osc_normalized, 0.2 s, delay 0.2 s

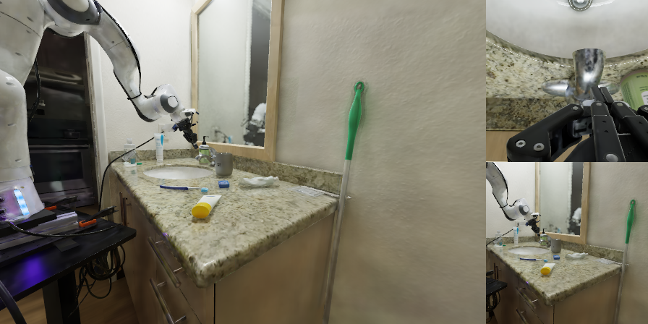R 664 -142 126, 44 -21 -87, 43 90 0, 0. Camera -185 -800 201, 91 39 -15, 40 -92 3

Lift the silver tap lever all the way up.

[0.079, -0.034, 0.083, -0.002, -0.004, 0.001, 1.00]
